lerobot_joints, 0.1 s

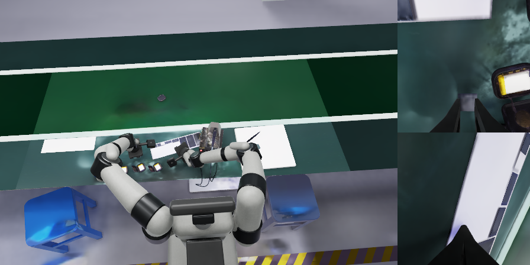R joints -60 9 -100 -81 -1 34 -1, 452 101 10, 56 40 -73, 59 43 69, 0. L joints -86 40 -117 -70 42 14 -40, 414 321 53, -1 -1 -100, -98 -21 1, 13. Camera -155 15 1268, 49 -2 -87, -6 -100 -1
{"right_j1.pos": -59.9, "right_j2.pos": 8.6, "right_j3.pos": -100.4, "right_j4.pos": -80.8, "right_j5.pos": -1.2, "right_j6.pos": 33.5, "right_j7.pos": -1.1, "right_grip.pos": 0, "left_j1.pos": -86.2, "left_j2.pos": 39.5, "left_j3.pos": -117.5, "left_j4.pos": -70.0, "left_j5.pos": 41.8, "left_j6.pos": 13.5, "left_j7.pos": -40.2, "left_grip.pos": 14}

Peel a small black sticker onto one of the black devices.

{"right_j1.pos": -59.7, "right_j2.pos": 8.6, "right_j3.pos": -100.7, "right_j4.pos": -80.7, "right_j5.pos": -0.8, "right_j6.pos": 33.6, "right_j7.pos": -2.0, "right_grip.pos": 0, "left_j1.pos": -85.0, "left_j2.pos": 44.3, "left_j3.pos": -116.7, "left_j4.pos": -70.7, "left_j5.pos": 38.5, "left_j6.pos": 12.3, "left_j7.pos": -39.6, "left_grip.pos": 11}
